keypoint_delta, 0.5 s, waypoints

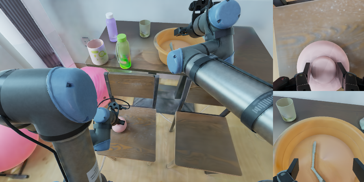R 239 384 633, -3 64 76, 100 0 4, 87. L -162 842 353, 9 95 29, 96 0 -29, 46. Camera 923, -3 81 58, 100 4 0

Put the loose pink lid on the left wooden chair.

R500501500496500500505500500 L500505500461501512539501488
